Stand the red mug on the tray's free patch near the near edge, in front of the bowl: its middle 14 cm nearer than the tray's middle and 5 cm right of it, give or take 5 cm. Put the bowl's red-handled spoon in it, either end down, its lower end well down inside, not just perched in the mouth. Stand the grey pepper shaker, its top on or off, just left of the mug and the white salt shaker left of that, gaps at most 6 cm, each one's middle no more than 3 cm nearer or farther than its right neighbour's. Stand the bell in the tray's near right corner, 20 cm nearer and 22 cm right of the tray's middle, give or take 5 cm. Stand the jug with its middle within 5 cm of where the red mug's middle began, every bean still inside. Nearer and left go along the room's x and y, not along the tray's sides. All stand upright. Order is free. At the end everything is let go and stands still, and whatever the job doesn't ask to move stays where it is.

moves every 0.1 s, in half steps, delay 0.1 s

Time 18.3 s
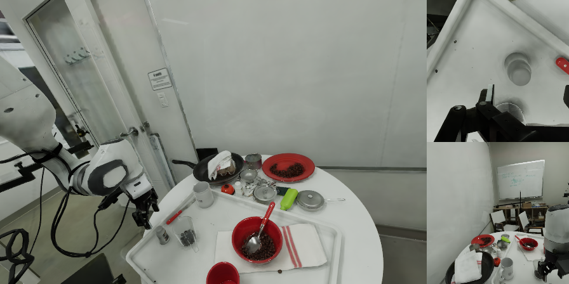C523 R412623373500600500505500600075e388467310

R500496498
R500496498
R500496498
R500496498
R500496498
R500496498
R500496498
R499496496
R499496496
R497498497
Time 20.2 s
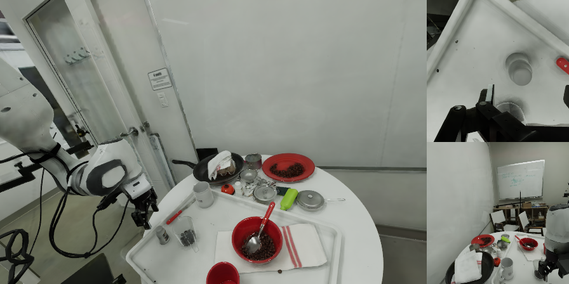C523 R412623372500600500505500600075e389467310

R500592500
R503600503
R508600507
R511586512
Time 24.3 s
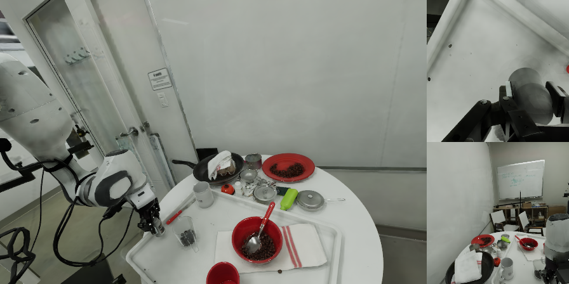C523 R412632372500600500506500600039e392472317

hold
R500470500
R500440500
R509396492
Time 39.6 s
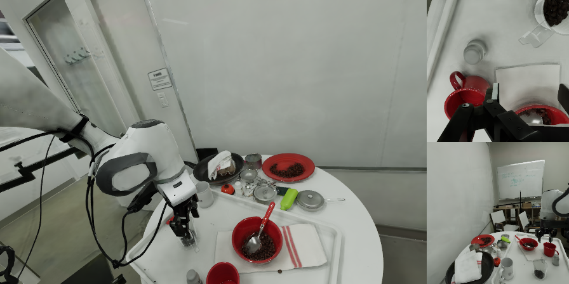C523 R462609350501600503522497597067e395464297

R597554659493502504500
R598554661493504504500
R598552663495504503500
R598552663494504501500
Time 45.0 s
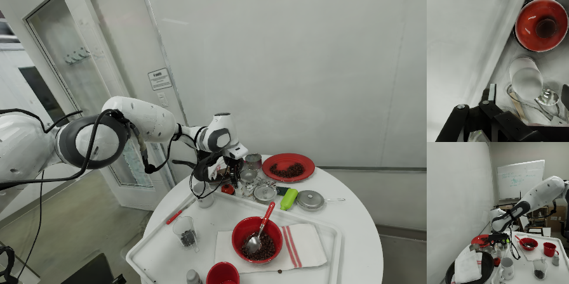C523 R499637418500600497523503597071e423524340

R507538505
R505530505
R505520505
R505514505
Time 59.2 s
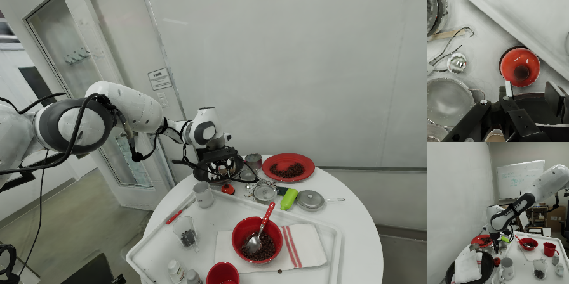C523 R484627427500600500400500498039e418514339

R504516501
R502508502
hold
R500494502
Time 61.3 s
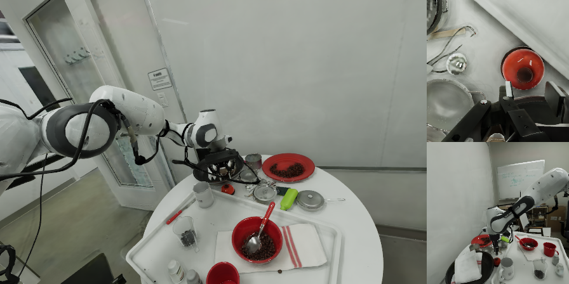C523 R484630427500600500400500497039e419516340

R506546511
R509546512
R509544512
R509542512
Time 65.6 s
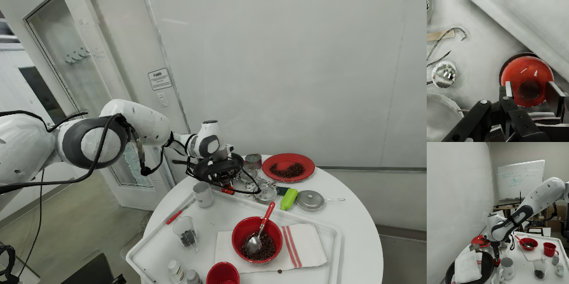C523 R484642427500600500400500497035e420523341

R500514500500502498465
R502516500500502498474
R502518500500500498479
R502518500500500500480
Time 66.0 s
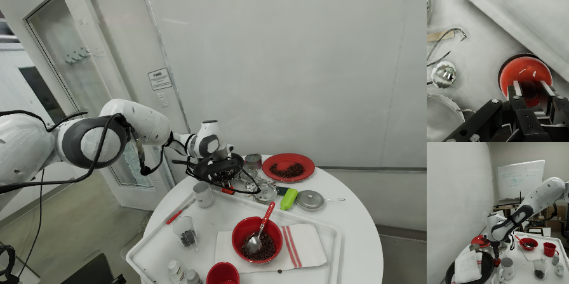C523 R484642427500600500400500498021e420523341

R502518500500500500480
R502518500
R502518500
R502516500
R502516500
R502516500
R502516500
R502516500
R502516500
R500500500
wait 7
R517492494
R532484489
R545468482
R555454478
R551434479500498500482
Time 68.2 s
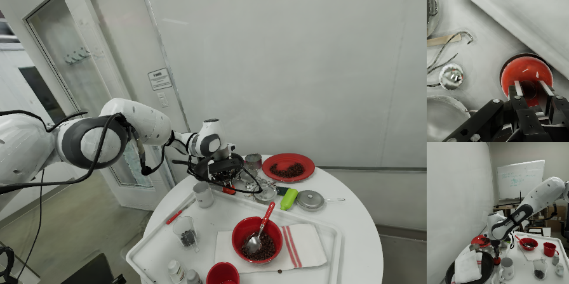C523 R488640425500600500400500499016e421523340

R545418482500496500484
R529430490500496500488
R516448499500494500490
R506466501500494500490
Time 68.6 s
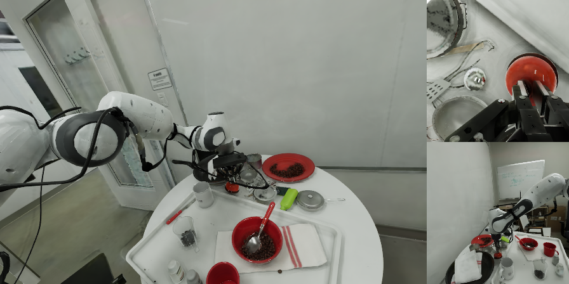C523 R493632423500600499400500500010e423520338

R502480502500494500490
R502484502
R502484502
R502484502
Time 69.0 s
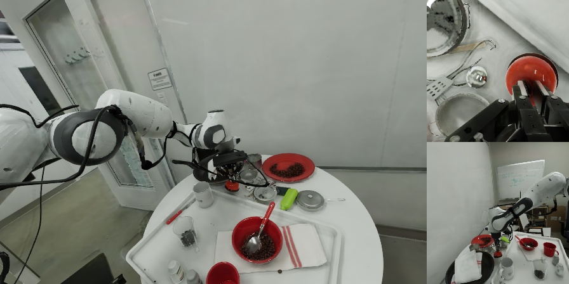C523 R493631423500600499400500499010e423519338

R502486502
R502490502
R502494502
hold
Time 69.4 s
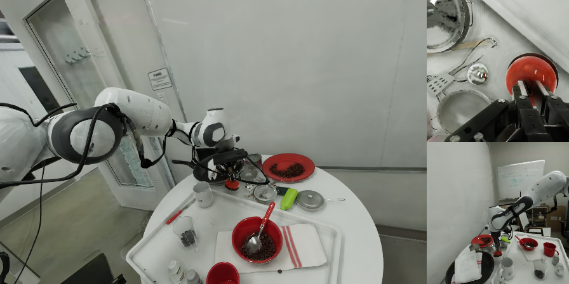C523 R493629423500600499400500497010e423518338

hold
hold
hold
hold
hold
hold
R498504502
R498504502
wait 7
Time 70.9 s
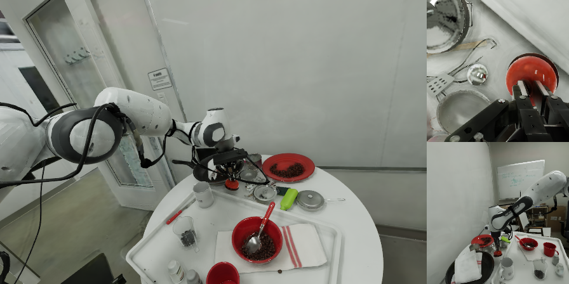C523 R493630423500600499400500498010e422517338

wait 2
R498486482500504500490
R494474460500506498490
R488468433494522493490
R477464413492536490490
R467466403486552484490
R461472402486562483490
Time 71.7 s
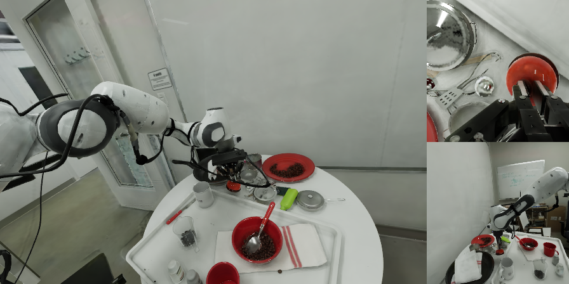C523 R494627415504600496401504511010e420512337

R459480404483568479490
R460486406483570479490
R464492405483570477490
R468498407483570477490
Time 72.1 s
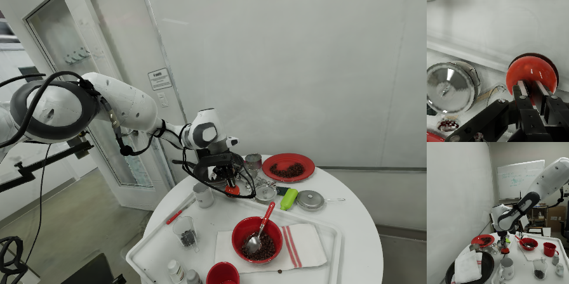C523 R491626405509598485411515543010e413505338

R470516408483566477490
R471530410483562479490
R476546423486544484490
R480556437489530488490
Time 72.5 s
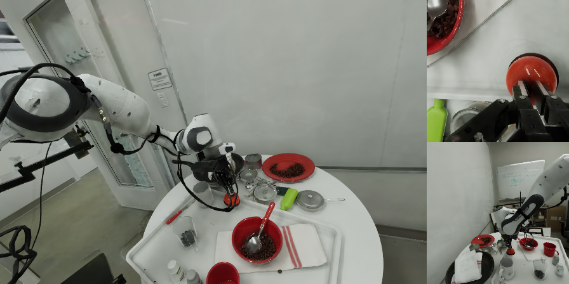C523 R488629395512596474430527567010e408503340

R489552455494516491490
R493546467496508493490
R495534477497502495490
R494524481
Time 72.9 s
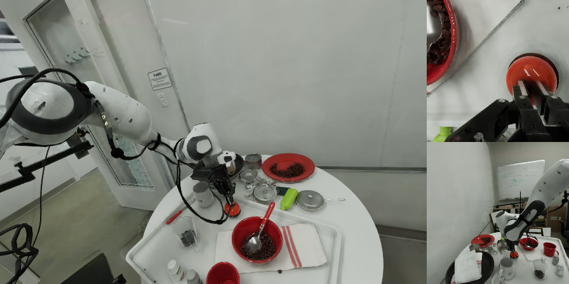C523 R487636391512595471435529570010e408505342

R495514485
R495506487
R496504489
R495504487
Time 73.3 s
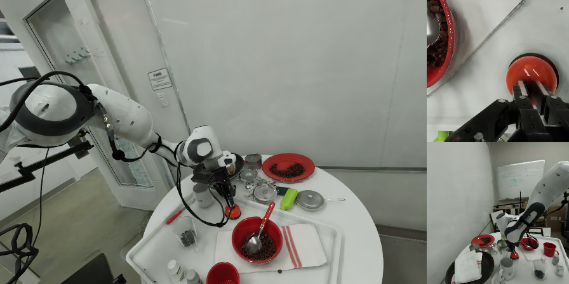C523 R487638390512595471435530570010e408506342

R495504487499500496535
R495504487499500496535
R494504489500502498534
R492502491500502500525
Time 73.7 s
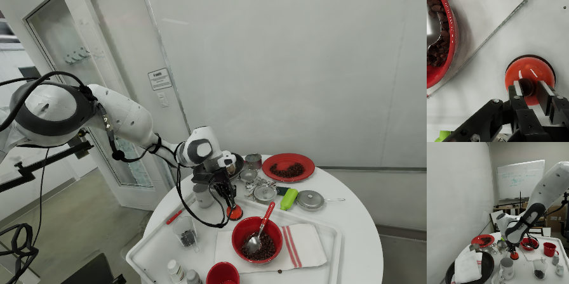C523 R487639389514595471436531570028e408506342

R491498496500500502517
R494496499500500502509
R494494501
R496494501
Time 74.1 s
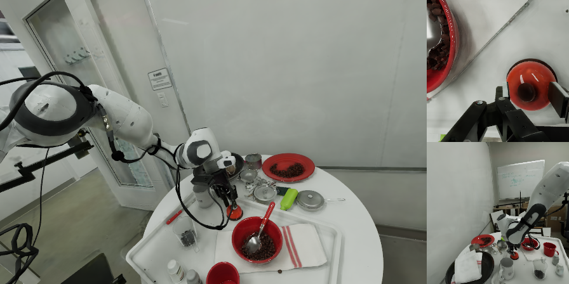C523 R486639389514594470436532570046e408506342

R498494500
hold
hold
hold
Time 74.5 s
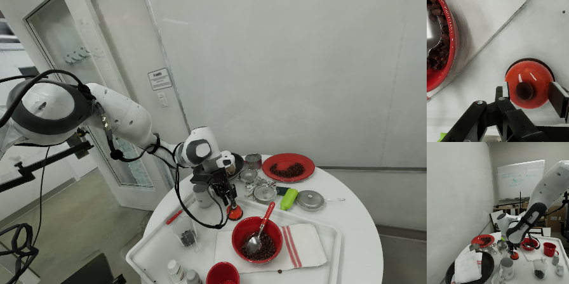C523 R486638389514595471436531570046e408505342

hold
R500496498516500509519
R498488498534500517519
R498482498548500525535
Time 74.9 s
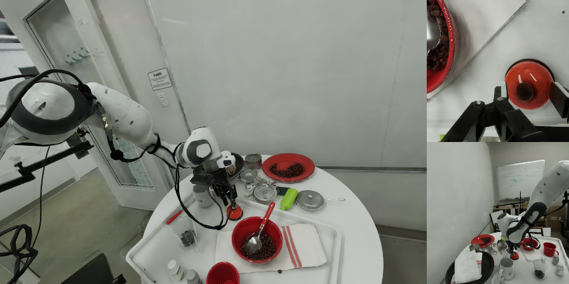C523 R486639389512596475436526572057e410503339

R498472492557500529526
R498474492541498520518
R496480493525498511510
R490492500513498503500
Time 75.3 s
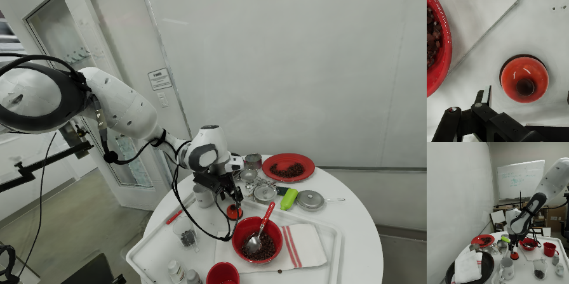C523 R488635387500600496435503576083e417497331

R484502510507498503500
R486508509
R495508505
R502506502
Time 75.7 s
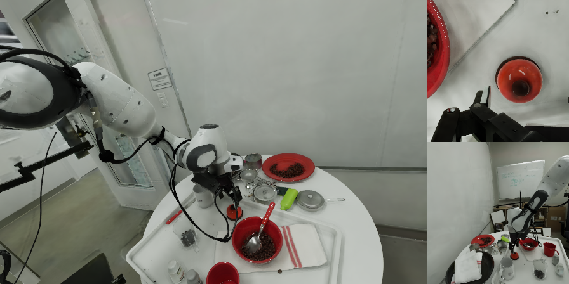C523 R485635389499600499434500575083e417495329

R506504499
R506504499
R506502499
R506502499
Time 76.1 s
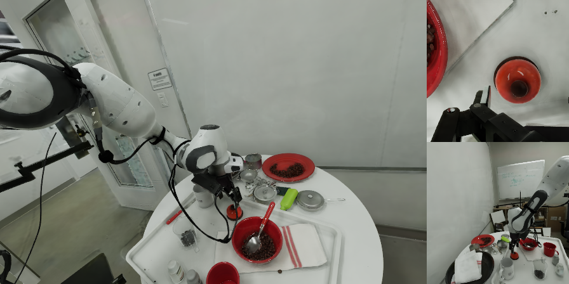C523 R485635389499600500434499575083e417495329

R504504499
R502504502
R502504502
R502504502
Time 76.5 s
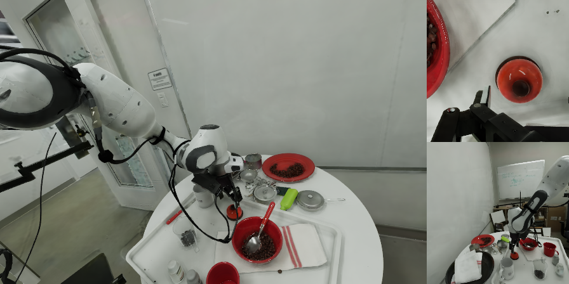C523 R485635388499600499434500575083e417495329

hold
hold
R503500503
R503500503
R503500503
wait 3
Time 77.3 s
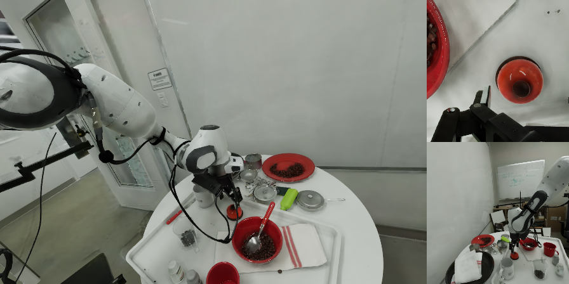C523 R486635388499600499434500575083e417496329

hold
hold
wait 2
R509522506
R519544512
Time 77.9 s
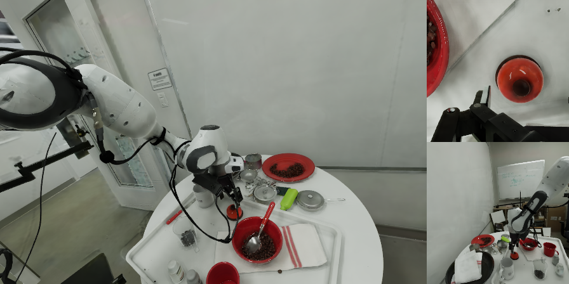C523 R486635389499600499434500575083e418497330

R519566510
R516578507
R511572504
R507558503
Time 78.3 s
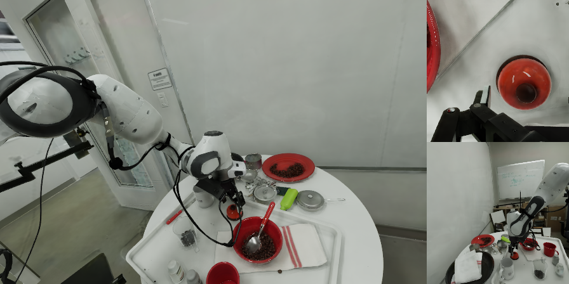C523 R487645389500600498434501575083e419502332

R503538503
R501522504
R501510506
R499502506
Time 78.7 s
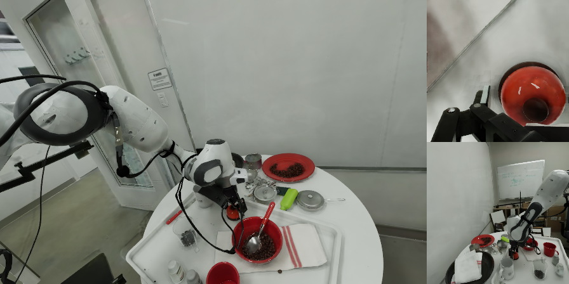C523 R488650389500600497434502575083e421507334

R499500506
R499500506
R499500504
R499500504
R499500504504500501460
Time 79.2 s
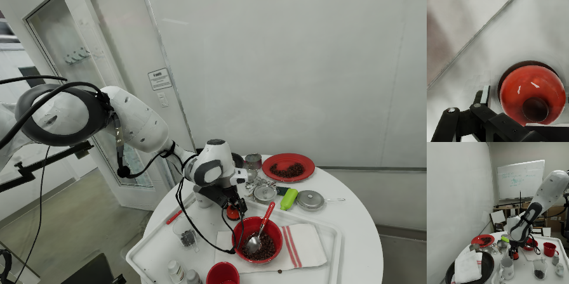C523 R488650389500600498434501575083e421507334

R500500502502498500460
R498498500502498500460
R498498498500498500460
R495504497500498500460
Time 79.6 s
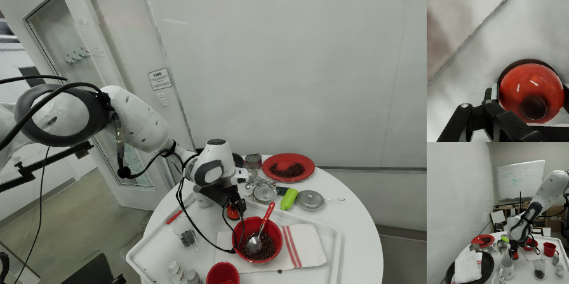C523 R488650390500600500434500575066e422507333

R495504495500500500460
R495504495500500500460
R495504495
R495504495
R495504495
R495504495
R495484495
R495466495
R495440495
R495414495
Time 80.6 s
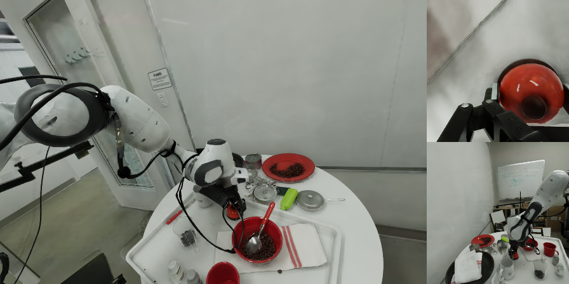C523 R488649390500600500434500575066e422506333

R494420493
R490436490
R488458484
R488474482495500503490
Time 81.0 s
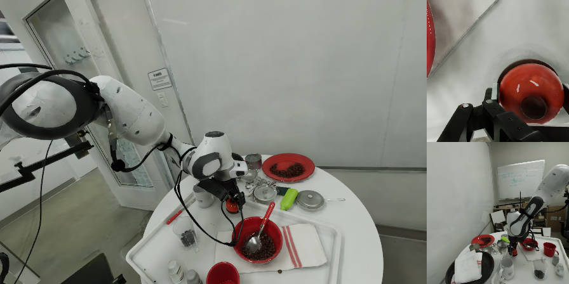C523 R489641391501600502434499575066e420502331

R490480484494500501490
R491480486494500501490
R496480489
R498482492
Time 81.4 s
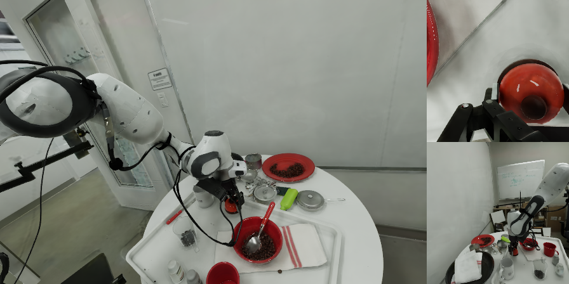C523 R488640390499600501434499575066e420500331

R501488494
R499496496
hold
R500506500
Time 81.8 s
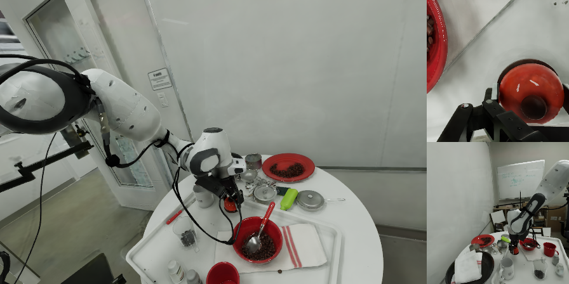C523 R488638389499600500434500575066e419499330

R502506502
R505504503
R505504503
R505504503
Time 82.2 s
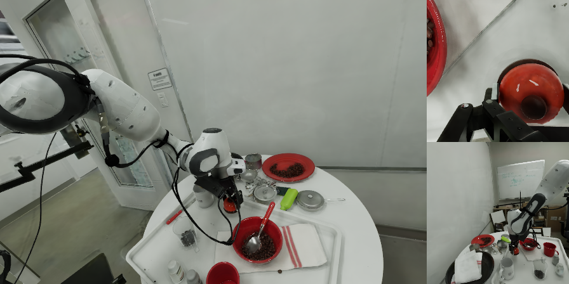C523 R487639389500600499434500575066e419499330

R505504503
R505504505
R505504505
R503504505
R505504505
R503504505
R505502505
R505502505
R503502503
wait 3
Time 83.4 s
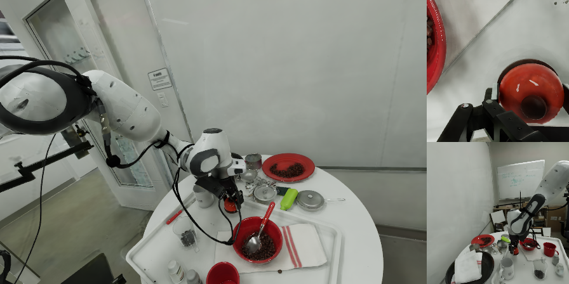C523 R488639389500600499434500575066e419499330

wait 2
R500468500
R500440500
R501402477500504502490
R499370449498508502490
R498388396497518505490
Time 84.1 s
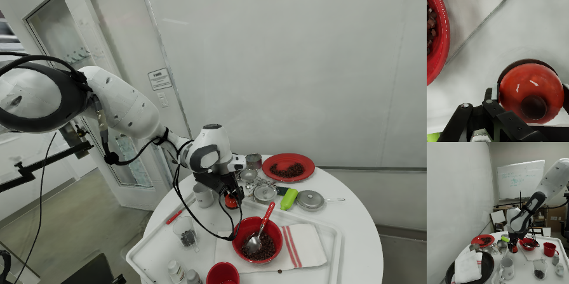C523 R491631390502600501435501576066e418495328

R493416352497524505490
R489456320497530507490
R486482309499532506490
R486492311501534506490
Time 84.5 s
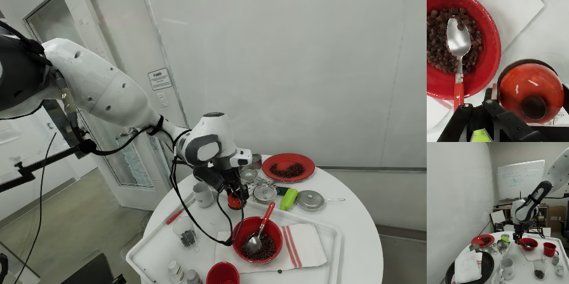C523 R495622369501600498445502584066e416486320

R484494319505534503490
R484492328505536503490
R485488332507534503490
R488488335507534503490
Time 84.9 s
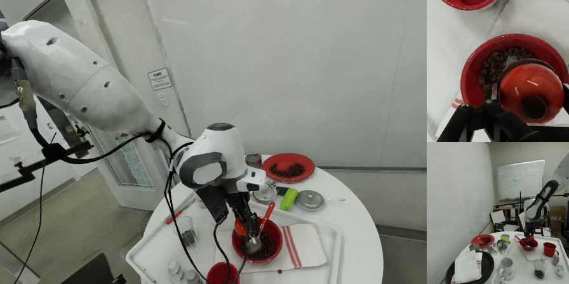C523 R498624346501600497460503591066e417481312

R489488335507532503490
R492488336506532501490
R492490338506530501490
R493492340506530501490
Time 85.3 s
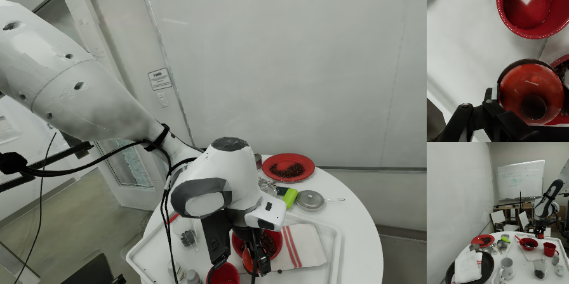C523 R501624317500600497479503598066e419478303

R493494342506530501490
R493522362506526501490
R492550383506522501490
R489582429506514501490
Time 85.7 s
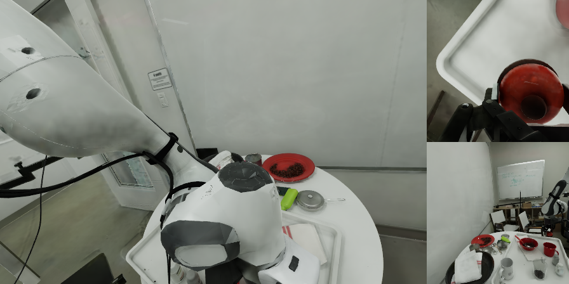C523 R502626293500600498494502600066e423478297

R488612464504508501490
R489616494
R495608507
R502582508
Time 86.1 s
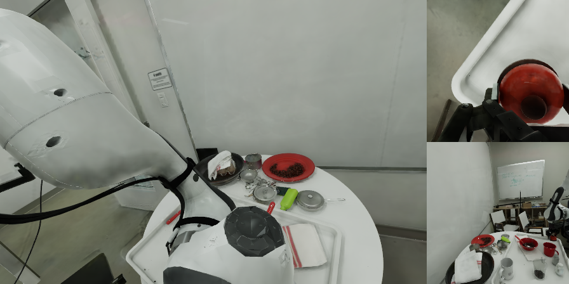C523 R500639288499600498498502600066e430484296

R505560505
R507536503506498499490
R507522503506498499490
R504512501506498499490
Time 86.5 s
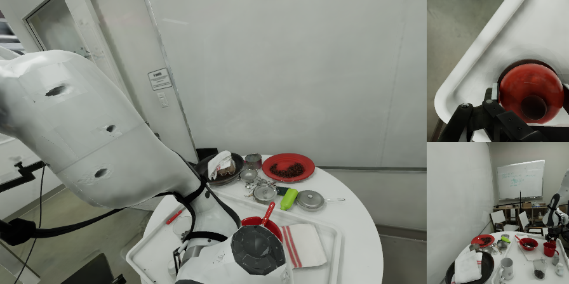C523 R500649289499600497498503600066e436491297

R502506502
hold
hold
R498500502
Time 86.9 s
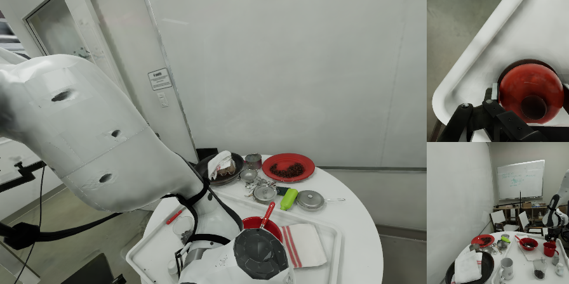C523 R501649289499600498498502600066e436492296

hold
R498500500502500500518
R498498500502500500518
R498498502500500500518
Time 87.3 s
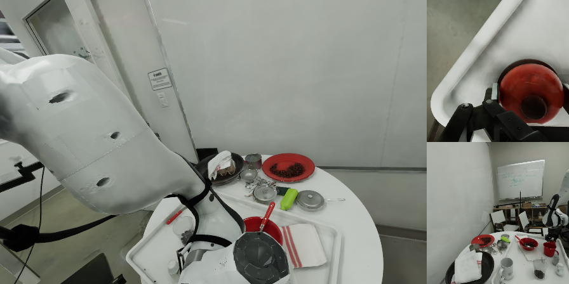C523 R501650289499600500497500600066e437492296

R498498502500500500517
R498498502500500500509
hold
hold
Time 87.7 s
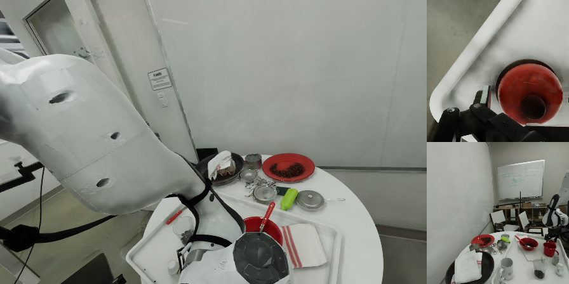C523 R501650289499600500497500600084e436491295

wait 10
R498466498
R498436498
R496388499
R487352499
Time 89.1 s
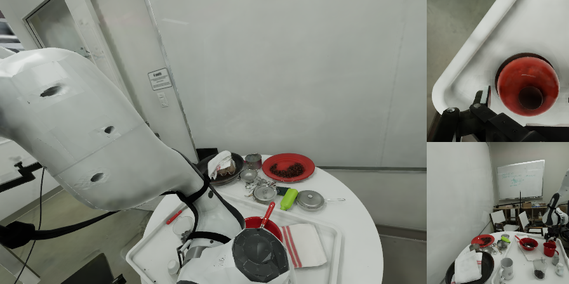C523 R503644289501600500497500600084e433487295

R469334519
R451332537499504504500
R420376576497506505493
R396420608495508505493
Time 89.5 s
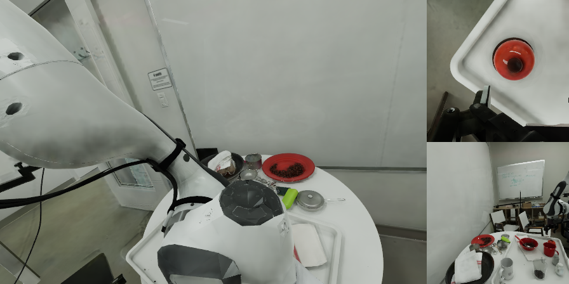C523 R502621294502600500498500600081e420475295

R382464627493510506490
R379488632491510506495
R386498628491510504491
R396498624490510502495
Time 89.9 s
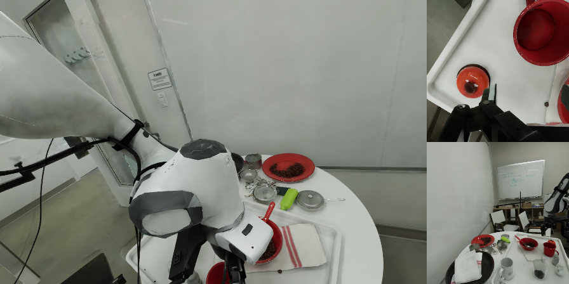C523 R487617314500600499501501600070e408469297

R403496623492510500491
R407494622492510500495
R408494626492510500492
R406494626492510500495
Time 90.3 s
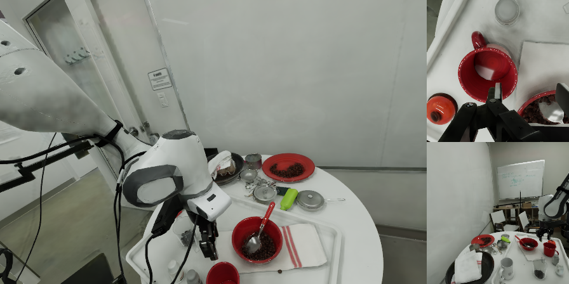C523 R471617337499600496505505600059e401467303

R406494626492510502491
R407494628490510502494
R413494629490510502487
R418494632488510501490
